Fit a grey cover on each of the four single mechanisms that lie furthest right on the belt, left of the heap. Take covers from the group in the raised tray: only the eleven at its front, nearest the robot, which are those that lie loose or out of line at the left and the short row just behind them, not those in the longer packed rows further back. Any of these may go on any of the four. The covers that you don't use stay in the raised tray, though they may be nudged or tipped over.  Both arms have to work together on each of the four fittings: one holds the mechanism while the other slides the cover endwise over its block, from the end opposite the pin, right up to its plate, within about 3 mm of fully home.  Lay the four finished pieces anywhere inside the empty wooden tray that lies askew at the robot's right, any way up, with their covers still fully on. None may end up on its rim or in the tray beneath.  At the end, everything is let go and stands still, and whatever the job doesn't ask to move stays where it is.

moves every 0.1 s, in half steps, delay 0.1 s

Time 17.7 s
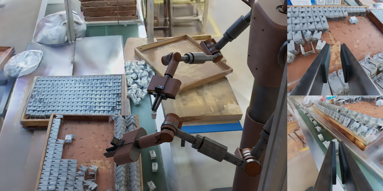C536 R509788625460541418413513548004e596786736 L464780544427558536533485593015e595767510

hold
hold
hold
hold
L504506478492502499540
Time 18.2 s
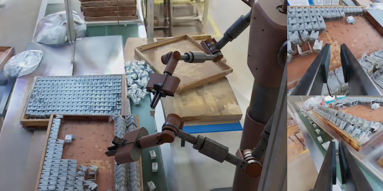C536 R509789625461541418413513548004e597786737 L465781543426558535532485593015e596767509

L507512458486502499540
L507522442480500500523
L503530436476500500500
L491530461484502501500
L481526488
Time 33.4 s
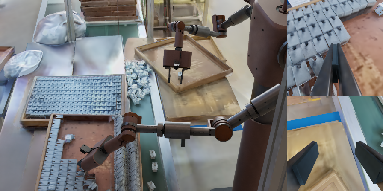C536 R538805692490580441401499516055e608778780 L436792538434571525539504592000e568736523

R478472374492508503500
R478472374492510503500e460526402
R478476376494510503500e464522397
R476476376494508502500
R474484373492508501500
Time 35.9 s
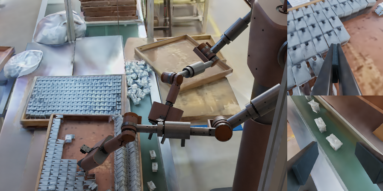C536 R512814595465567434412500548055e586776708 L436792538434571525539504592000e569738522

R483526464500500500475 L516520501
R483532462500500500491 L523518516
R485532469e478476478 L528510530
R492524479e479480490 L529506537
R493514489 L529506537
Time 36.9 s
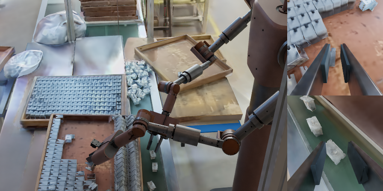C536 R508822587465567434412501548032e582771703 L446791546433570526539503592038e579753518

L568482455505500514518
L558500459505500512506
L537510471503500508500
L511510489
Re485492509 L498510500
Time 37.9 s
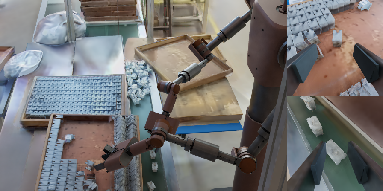C536 R508822587464567435412500548032e579770705 L456791538427563527538504592056e589761510

L466524521504516498478
L464524519504510498491
L471522514
L481516510
L488510505
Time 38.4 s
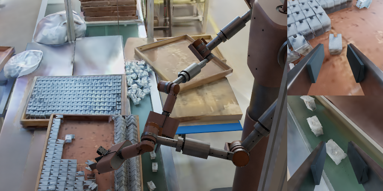C536 R508822587464567435412500548032e579770705 L449796542430563534545502589035e584757513

L496504504
L500502502
hold
hold
R500500500500500500468 L500500500500502500479
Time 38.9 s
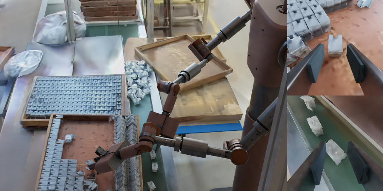C536 R508822587464567435412500548032e579769705 L448797542430563534545502589035e583756514

R500500500500500500468 L500500500500502500479
R498500500500500500487 L500502500500500498492
L500500500500500500494
L500500500500500500494
L500500500500500500494
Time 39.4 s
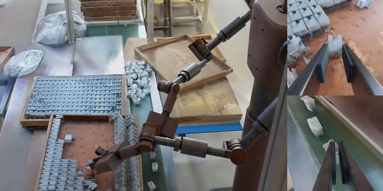C536 R508822587464567434412500548005e578769707 L448797543430563534545502589020e583756513

R502472502 L502474498500500500504
R504442504 L506448498
R508414529498500496496 L527432518500512502500
R510400553499502490496 L547430536502524502500
R503406583499504484496 L565448558508534503500
R500414598499504482496 L575470568510542503500
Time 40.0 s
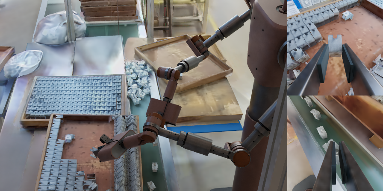C536 R511803597469569435413507549005e575769716 L457782550436561546559501581020e584755509

R497420606489506483496 L578478575510544503500
R495420604479508484496 L576478575510544503500
R489432587466512493496 L577480585510546503500
R482438569454516502496 L579480593510546501500
R483448557449516506496 L576482595510542501500
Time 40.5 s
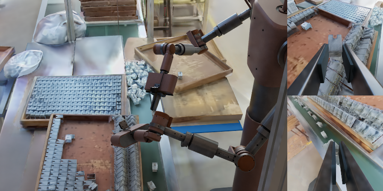C536 R509784619469555422418527551005e579774735 L477778570459555573587498550020e586756507

R484456551451516506496 L574486594508540503500e491510533
R484458549451518506496 L570490596508540503500e489512541
R484458549452516504496e589546517 L568492598508538503500
R484458547450516504496e586540501 L566496598508536501500
R482458545448518502496 L566498600508536501500
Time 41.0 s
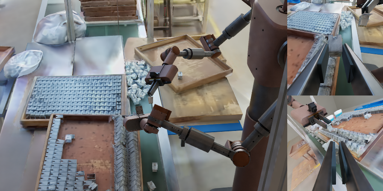C536 R505770631455514412422542547005e599786743 L495775595486549586599499517020e584758515

R485464541454516500496 L559500591506530500500
R487466539458514501496 L552498581506526502500
R501490516472506498496 L531496561510516501500
R515514493485498493496 L512494543514506499500
R517518483496496496496 L504496526510500499500
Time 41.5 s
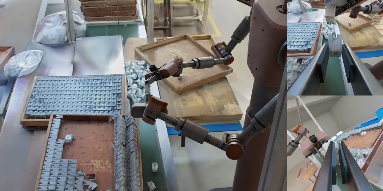C536 R504766636448489415425554539005e613792738 L506774614503542591600500497020e581759524

R513516483 L501498516506500498500e505510518
R507510491 L499498508
R502504496 L500498504
hold
hold
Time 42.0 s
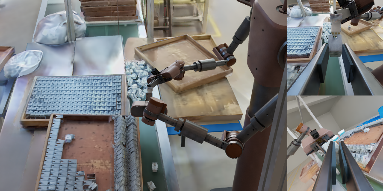C536 R505768635449489415426555538005e615793736 L506773615503539592600499498020e582760527

hold
L501502508506502500500
L503502514512504501500
L505502512510502501500
L503502508506502500500
L501500508506500500500
L499496510506500498500
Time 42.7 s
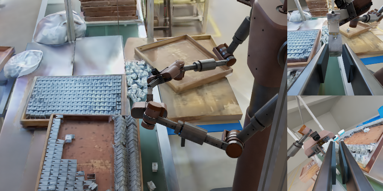C536 R505768635449489415426555538005e615793736 L506774618504533594600501495020e582762529

L497500512506500498500
L499506514
L501504512514500499500
L503500510524500500500
L503498512522500498500e508508505
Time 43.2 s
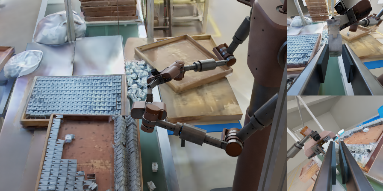C536 R505768635449490415426555538005e615793736 L506774620504522597600502495020e583763532

L501494516518500497500e502504504
L501492516508500499500
L499490518
L499490516
L499492512
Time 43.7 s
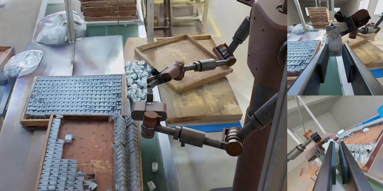C536 R505768635448490415426555539005e615793736 L507773624505514599600501495020e583764533

L499494508
L502496504e499496486
L502498504e499496486
hold
hold
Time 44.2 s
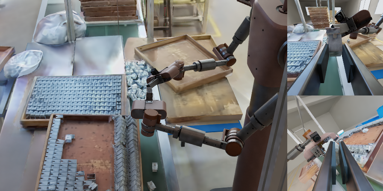C536 R505768635448489415426555539005e615793736 L506772625504515599600501496020e582762532

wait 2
L494500498
L489500493502502500500
L491502487
L493508483
L498504494
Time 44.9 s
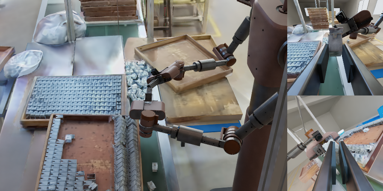C536 R505768635448489415426555538005e615793736 L505773624506514599600501494020e581761532

L499498508
L499496508e497494492
Le497494490
hold
hold
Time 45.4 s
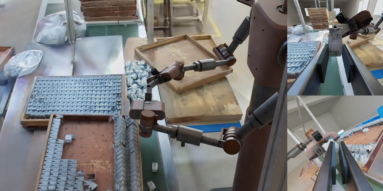C536 R505768635448490415426555538005e615793736 L505772625505514599600501494020e581760531

hold
L502508494496500498500
L505514490492500497500
L502506500
L501496510
L501492512
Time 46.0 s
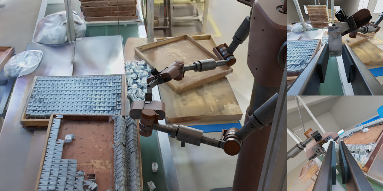C536 R505768635448490415426555539005e615793736 L505773624506517598600500494020e581760531

L499492508
L500496504
hold
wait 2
R504502496502498500533
R506506495502498500533
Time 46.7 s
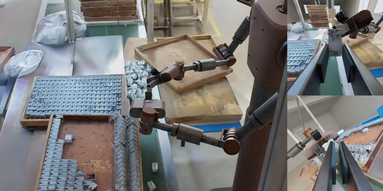C536 R505768635449490415426555538018e614792736 L505772625506517598600500494020e580760531

R500500498501494508519
R494496503499490518500
R492496505498484526500
R492502505497478532500
R492502505499476534500
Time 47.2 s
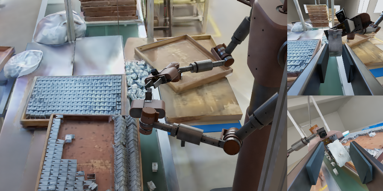C536 R506768634463481409412538528037e608790733 L505772625506517598600500494020e580760531

R492502503499476536500
R494504502499474538500
R496506500501474536500
R495514488502480528500
R494524473500484520500
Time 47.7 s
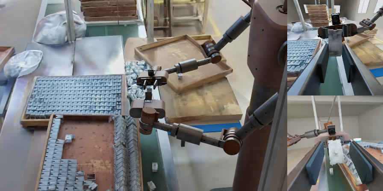C536 R505769634490473404401506508037e592783729 L505772625506517598600500494020e580760531

R495528463499490510500
R495530461
R500522472
R499514484
R498506494
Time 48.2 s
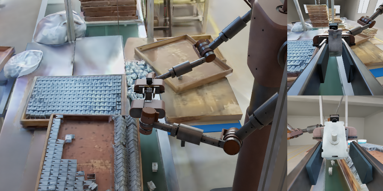C536 R504775627496473404400502504037e584778722 L505772625506517598600500494020e580760531

hold
hold
hold
R504502500500500500491
R510500499500500500491
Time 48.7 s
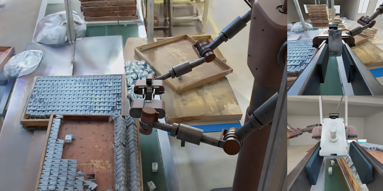C536 R504775627496473404400502504032e584777722 L505772625506517598600500494020e580760531

R506500498500500500468
R502500500500500500470
R500502502502500500480
R500502500502500500480
R500500500500500500480
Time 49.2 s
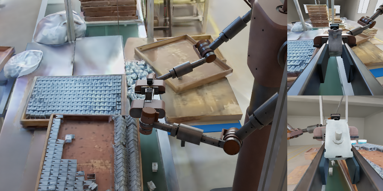C536 R505775626496473404400502504020e585778722 L505772625506517598600499494020e580760531

L500500500502500502514
L500500500502500502512
L500500498
hold
R504510526 L498498474500498500500e502496474
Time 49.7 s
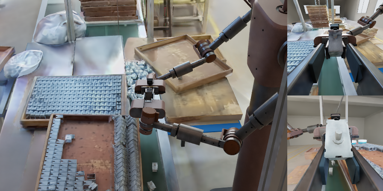C536 R505775626496473404400502504020e586779725 L505772625505517598600501494032e582761529

R508518553502500498490 L498494450498496498500e507498458
R523528582516500499490 L503516434493480493524
R538532599526500502490 L511534435489466491524
R549536610534500503490 L523552440485460493507
R557536611536498501490 L525552446485458493500
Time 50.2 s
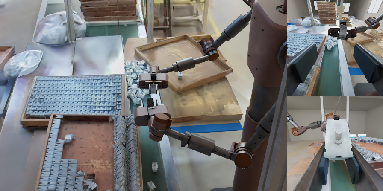C536 R513781646497489401400503503020e593783742 L506776612486523596598493516056e594768517

R561532611538496503490 L526552448485456493500
R561532611540496503490 L524550448485456491500e602544456
R559532613540498503490 L526550448485458493500e596540474
R559532613538498503490 L524550448485458493500
R557530613538496503490e547476592 L526550452485458491500
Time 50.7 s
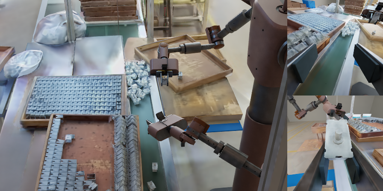C536 R528789674499522402400501501020e605782771 L511789598453539579582487555056e619780508

R555528613538498503490e545470586 L524548450483458491500
R553526613538498503490 L522544448483458491500
R557528613538498503490 L522540448485458491500
R557528613538498501490 L522536448485458491500
R559530613538498501490 L524534448485456489500
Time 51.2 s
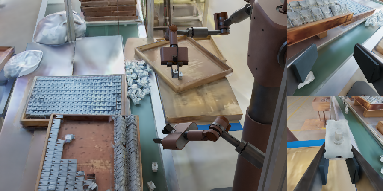C536 R543797702501553415400500498020e617772793 L516801584432554549553491584056e638790520

R559530613540496501490 L524532448485456489500
R559530613540496501490e549450558 L522532448487456489500
R557528613538498501490e552450552 L520532449487458489500
R557528613538498501490 L520532453487462489500e520504552
R554548605532498501490 L500534472493476493500e496500506
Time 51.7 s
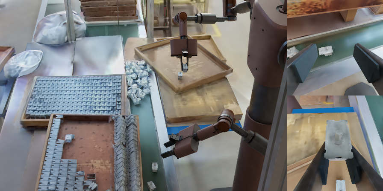C536 R557805730503579438400500495020e629760808 L521808570425565514516497599056e648795540

R548566594526498500490 L479536488494490498500
R536588571516500499490 L478528496
R526600552 L486516499e480498470
R517584532 L494506500e483498460
R512562521e519520486
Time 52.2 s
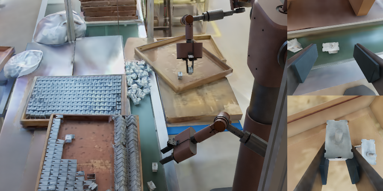C536 R565825747503586449400500495020e639753814 L518814569426567509511499599056e647795540

R505536508e511518487
R502520500
R500508500 Le492498481
Le492498481
hold
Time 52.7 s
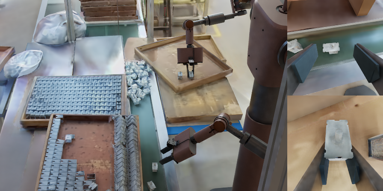C536 R566830748503586449400500495020e641755812 L518814569426567509511500599056e646795536

hold
hold
hold
R500500500500500500518 L482516501500500500475
R500500500500500500518 L464530501500500500475
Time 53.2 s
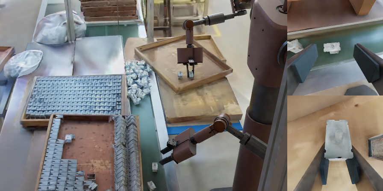C536 R566830748503586449400500495026e641755813 L517815569426567509512500599041e644795535

R500474506500500500511 L462532501500500500490
R499446510 L468530499
R499436512 L480520500e481496484
R499440512 L488514501e486496481
R497458508 L494506500
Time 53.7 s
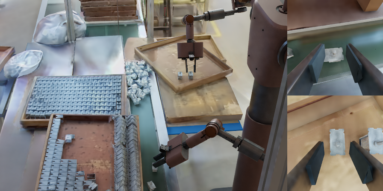C536 R566819750503586449400501495038e641751815 L510822569426567509511499599032e640794534

R498474506
R500488502
R500496500
hold
hold
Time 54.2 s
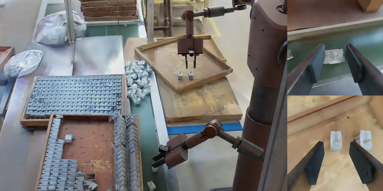C536 R566816751503586449400500495038e641749816 L510822569426567509511500599032e639794533

L500500502500500500468
L500500500500500500468
L500500500500500500487
hold
hold
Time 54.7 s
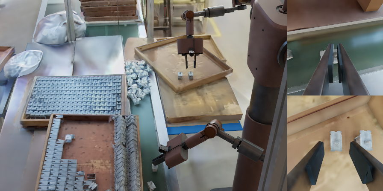C536 R566816751503586449400500495038e641749816 L510822569426567509511500599005e638794533

hold
L504474504
L505448510500504500496
L499460556500522500496
L492484598500536500496
L490498618500544500496
L488500619500546500496
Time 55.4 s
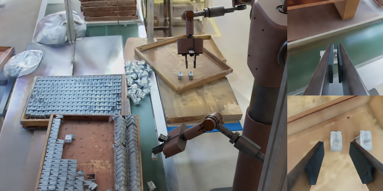C536 R566816751503586449400500495038e641749816 L510815586430567525533500594005e630791531

L488500619500544500496
L488498619500544500496
L491500610502540500496
L490502596502534500496
L497522558500520500496
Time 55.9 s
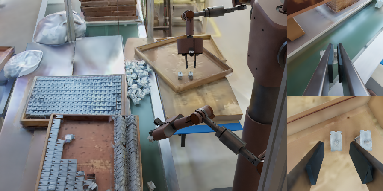C536 R566816751503586449400500495038e641749816 L507816614444567549565500576005e616787529

L502538526500508500496
L503534506
L500520500
L498508498500500500526
L500504498500500500526
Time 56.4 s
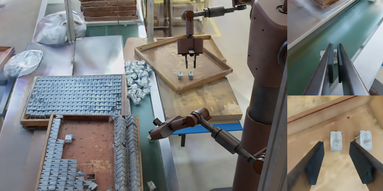C536 R566816751503586449400500495038e640750816 L507822618445566551568500573017e613785530

R488494475498504500518 L500502500500500500513
R478486452496508502518
R463478419494510503505 L509474493
R452474398494514503500 L517450483
R445468385492516503500 L515416467500492502526
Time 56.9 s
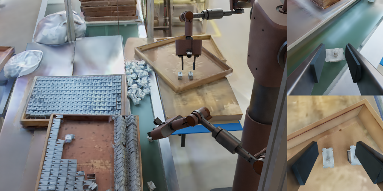C536 R559812737498584446400500505056e634756811 L509818616446567551568500573030e613785529

R445468383492516505500 L512396453500482502526
R446468381492514505500 L503386442500472502509
R446468381492514505500e436564422 L495388437500468502500
R445468383492516505500e437562417 L480398428502466504500
R445466383492516503500 L467408419502464504500
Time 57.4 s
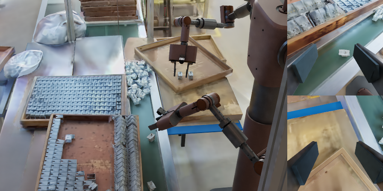C536 R545805708486580441402499521056e619771795 L509792601434566536548500588056e612785529

R446468381492514503500 L446440405500466504500
R448470379492514505500 L430466402500468504500
R450476377492516505500 L420490397500470502500
R450484377492516503500 L418500399500472502500
R454496376492516503500 L416504397500474502500
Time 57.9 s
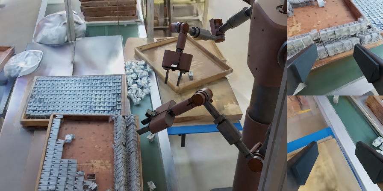C536 R531798678475575439407498536056e605781772 L492783576425564517522500598056e606781529

R456504376492516503500e475530392 L416504399500474500500
R460516376492516503500e487528389 L416504397500472500500
R462524376492516503500 L416502399500472502500
R466532377492516503500 L418504399500474502500
R468536377492516501500 L418502399500474502500
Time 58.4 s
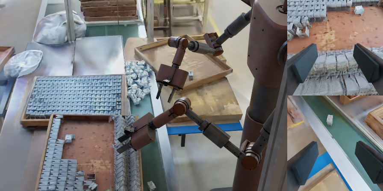C536 R520803648463570439414499551056e600786747 L470785550423564498498500600056e597775528

R469538383494514502500 L420504403500474502500
R469538387494514502500 L421504407500476500500
R475536416496508502500 L435516438500484500500
R481536444 L448524468500492500500
R486526471 L469520489
